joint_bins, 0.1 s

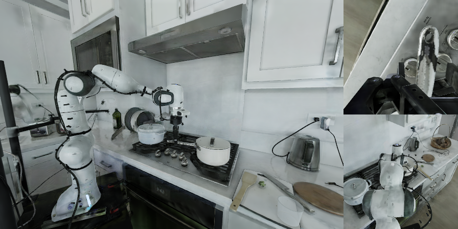R joints -16 -4 -5 -116 -1 112 15, 495 -196 163, -2 0 -100, 59 81 -1, 55. Camera 61 -819 459, 54 83 -16, 84 -55 -1

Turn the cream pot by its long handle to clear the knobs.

128 128 128 128 128 128 128 161
